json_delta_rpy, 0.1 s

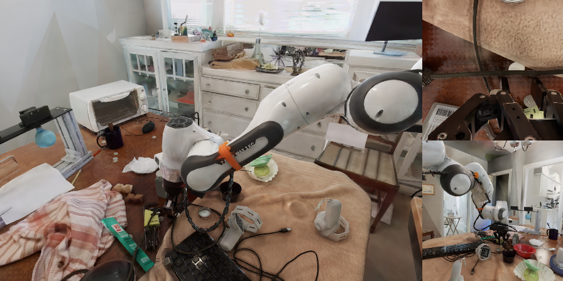R 786 146 25, 14 7 -99, -39 92 1, 33. Camera 386 533 625, 45 -73 -51, -85 -52 -1

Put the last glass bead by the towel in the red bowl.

{"arm": {"position": {"x": -6.4, "y": -2.6, "z": -0.7}, "grip": 0.36}}
